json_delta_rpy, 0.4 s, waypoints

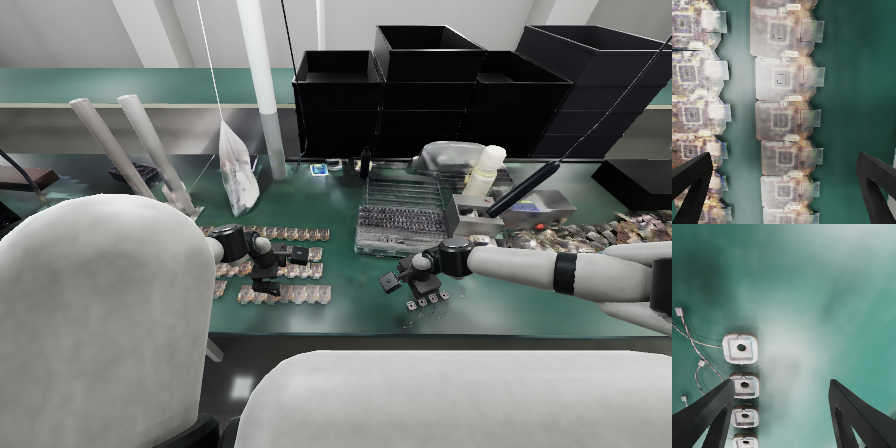R 430 -150 53, 3 1 -100, 93 36 3, 57. L 443 219 85, 0 -21 -98, -100 2 0, 89. Base. Camera 66 61 694, 69 0 -72, 0 -100 0

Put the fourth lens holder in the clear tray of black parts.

{"right": {"position": {"x": -28.6, "y": 0.3, "z": -21.7}, "rotation": {"roll": -0.3, "pitch": 1.4, "yaw": -0.4}, "grip": 0.65}, "left": {"position": {"x": 0.1, "y": 0.1, "z": 0.0}, "rotation": {"roll": 0.1, "pitch": 0.0, "yaw": -0.1}}, "base": {"forward": -0.2, "left": 0.0, "turn_left": 0.0}}
